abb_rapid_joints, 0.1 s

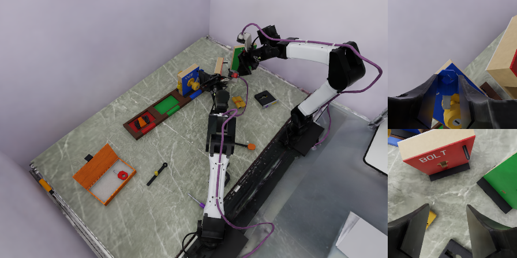R joints -14 78 51 -18 -23 -15, 356 -332 137, 74 22 -64, 23 -97 -7, 57. L joints -55 154 102 70 -21 54, 459 -195 141, 80 -51 31, -18 -70 -69, 32. Camera -47 446 939, 36 -41 -84, -75 -67 0
T_ROB_R: MoveAbsJ [-14.0,77.5,50.7,-18.1,-22.8,-15.4], vmax, fine, tool0;
T_ROB_R: g_MoveTo 56.7;
T_ROB_L: MoveAbsJ [-55.4,153.9,102.4,70.2,-21.2,54.0], vmax, fine, tool0;
T_ROB_L: g_MoveTo 31.7;

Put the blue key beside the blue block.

T_ROB_R: g_MoveTo 56.5;
T_ROB_L: MoveAbsJ [-55.3,154.3,102.4,69.5,-21.0,54.0], vmax, fine, tool0;
T_ROB_L: g_MoveTo 0.0;
